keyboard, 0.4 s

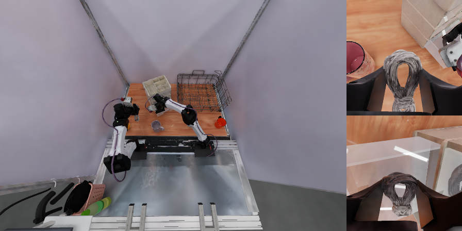R -127 887 554, -44 88 19, -43 -39 81, 49. L -313 729 454, 18 40 90, 98 -7 -16, 48. Camera 936, 2 88 47, 100 -2 0

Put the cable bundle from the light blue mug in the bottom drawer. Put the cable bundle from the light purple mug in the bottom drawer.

R> z11 L> x44
